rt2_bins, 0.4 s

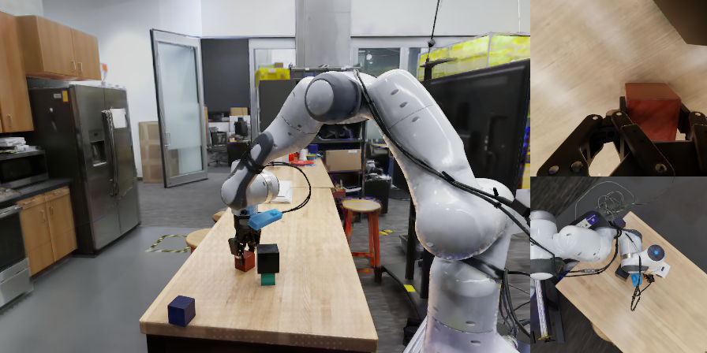R 629 -95 33, -2 0 -100, -3 100 0, 51. Camera -75 641 529, 63 -75 -20, -77 -64 0

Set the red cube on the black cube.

0 124 129 193 128 128 128 223
